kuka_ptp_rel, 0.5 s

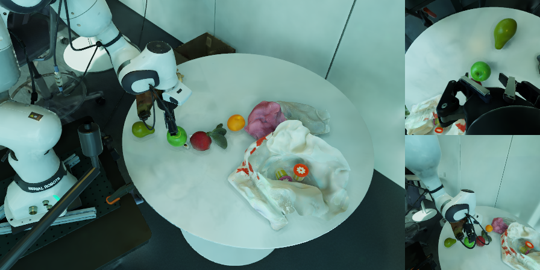R joints 48 15 -35 -149 19 162 13, 438 67 108, 3 -3 -100, 30 95 -2, 88. Camera 172 -672 999, 30 56 -77, 88 -47 0

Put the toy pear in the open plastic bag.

PTP_REL {A1 7.17, A2 -1.51, A3 0.88, A4 -4.21, A5 0.12, A6 2.30, A7 11.76}
GRIP(88.1)
